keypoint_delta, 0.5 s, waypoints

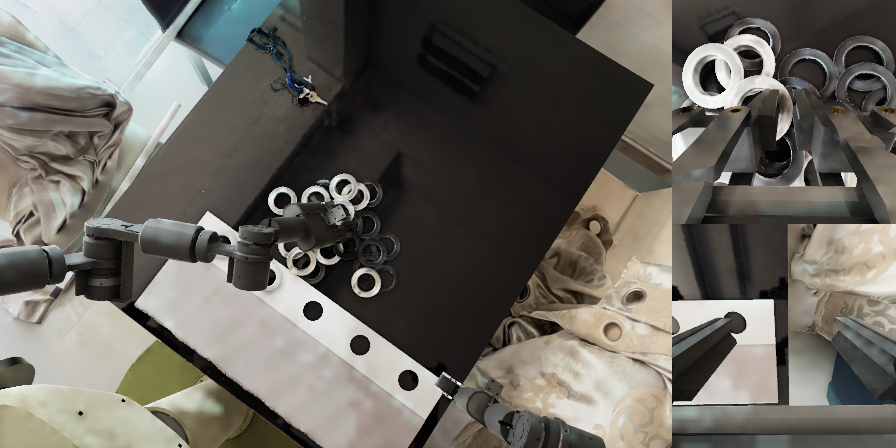R 250 1072 -137, 1 100 -1, 81 -1 -58, 78. L 21 1167 236, 46 86 24, 47 0 -88, 12. Camera 1202, 0 98 19, 100 0 0

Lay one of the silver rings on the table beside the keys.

R500500500 L499473500497500505502500497
